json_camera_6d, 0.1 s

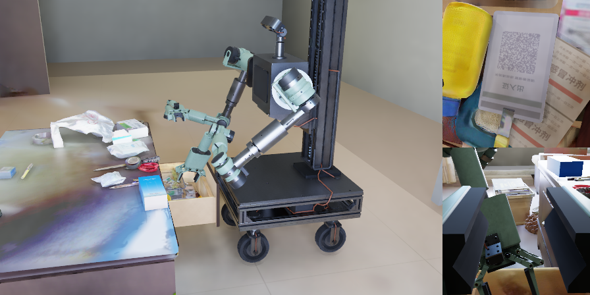R -207 -142 2220, 21 33 -92, -98 8 -20, 30. L -164 153 2133, -38 70 60, 90 15 41, 73. Base. Head 0 52. Camera 1241, 0 -94 -34
{"right": {"position": [-0.207, -0.142, 2.220], "rotation": [-0.010, -0.940, -0.342, -0.977, 0.082, -0.198], "gripper": 0.030}, "left": {"position": [-0.164, 0.153, 2.133], "rotation": [-0.199, -0.697, 0.689, 0.902, 0.146, 0.407], "gripper": 0.073}, "base": [0.000, 0.000, 0.000], "head": [0.001, 0.907]}

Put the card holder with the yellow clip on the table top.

{"right": {"position": [-0.207, -0.142, 2.220], "rotation": [-0.012, -0.939, -0.342, -0.977, 0.084, -0.197], "gripper": 0.032}, "left": {"position": [-0.164, 0.153, 2.133], "rotation": [-0.198, -0.697, 0.689, 0.902, 0.146, 0.406], "gripper": 0.074}, "base": [0.000, -0.010, 0.000], "head": [0.000, 0.907]}
